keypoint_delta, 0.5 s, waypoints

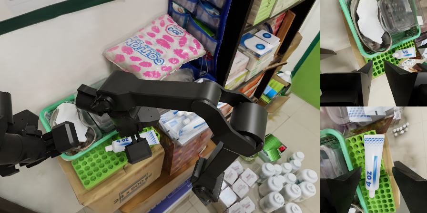R -78 554 311, 7 98 16, 38 12 -92, 59. L -263 496 243, 17 89 43, 92 -30 26, 21. Camera 657, 0 79 61, 100 0 0

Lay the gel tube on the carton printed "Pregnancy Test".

R489527518507506489507498488 L500500500504499501496502499
